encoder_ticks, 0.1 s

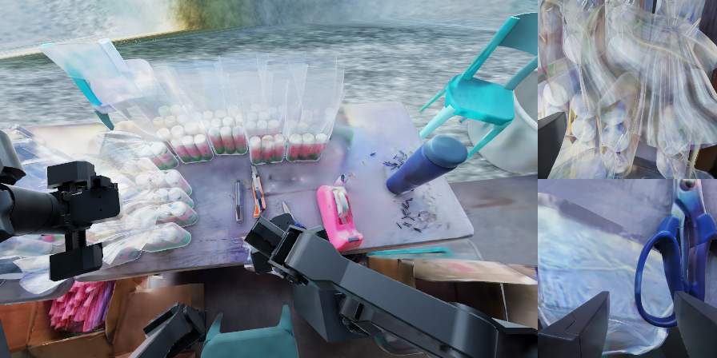R joints 52 71 39 -49 14 39, 162 -59 52, 28 -2 -96, 19 -98 8, 37. L joints 28 78 87 -86 2 108, 223 318 236, 21 8 -97, -96 -17 -22, 86. Camera 81 4 635, 44 -5 -89, -10 -99 0
2635,2860,2496,1491,2203,2492,37,2369,2936,3041,1068,2067,3278,86

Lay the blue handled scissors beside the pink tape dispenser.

2635,2860,2496,1491,2203,2492,37,2369,2936,3041,1068,2067,3278,86
